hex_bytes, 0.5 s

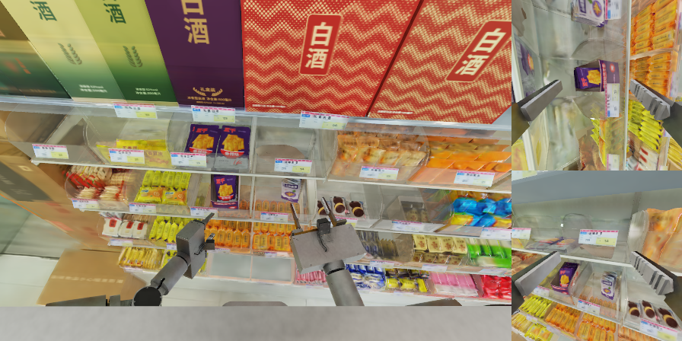R 137 555 293, -22 4 97, 98 0 22, 78. L -143 754 322, 35 46 82, -5 88 -47, 78. Base. Camera 938, 0 81 59, 100 0 0

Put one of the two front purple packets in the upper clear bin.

80080080080080080001780080080080080080001793582781A
